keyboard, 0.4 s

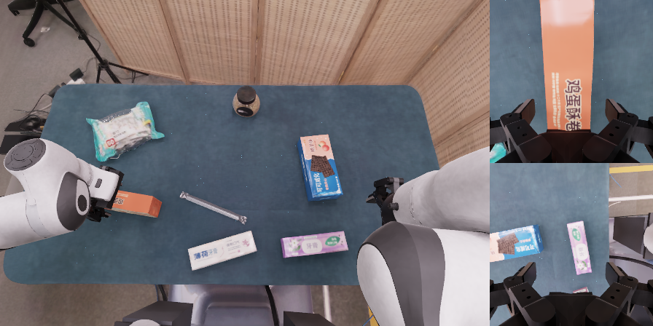R 258 523 68, 2 100 1, -8 1 -100, 85. L -383 750 169, 0 100 -2, -17 -2 -98, 85. Camera 838, 0 94 35, 100 0 0

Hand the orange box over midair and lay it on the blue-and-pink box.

L> f4 x41
